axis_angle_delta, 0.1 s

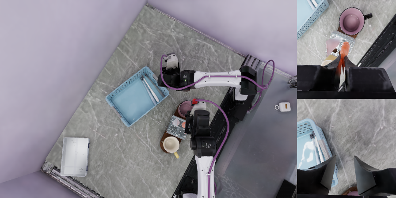R 397 -203 122, 51 -43 -74, -66 -76 -1, 45. L 197 -19 229, 29 -41 -87, -87 -49 -6, 8. Camera 337 130 1233, 8 -15 -99, -86 -50 1

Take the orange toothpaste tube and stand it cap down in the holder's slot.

right position: 0.0 0.0 0.1; rotation: 0.40 -0.44 0.80 0.4; gripper: 4.6
left position: 0.1 0.1 -0.3; rotation: -0.63 -0.72 0.30 1.4; gripper: 0.0
